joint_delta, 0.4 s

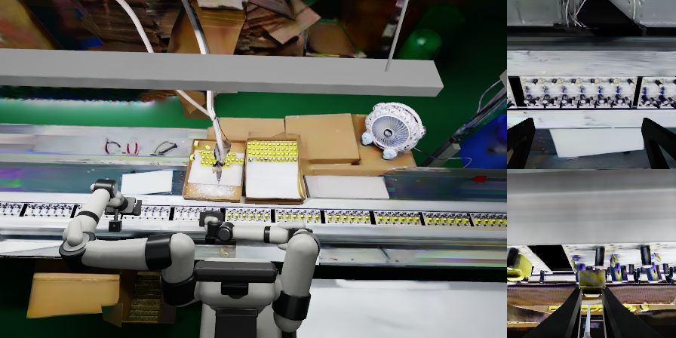R joints -25 10 -84 -96 -104 3 -80, 354 138 3, 60 -1 -80, 3 100 1, 17. L joints -43 84 -54 -92 -103 -61 8, 308 479 119, 0 1 -100, -1 100 1, 89. Camera -111 -29 1288, 48 -1 -88, 2 -100 2

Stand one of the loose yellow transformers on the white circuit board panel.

R510494499523488504517486
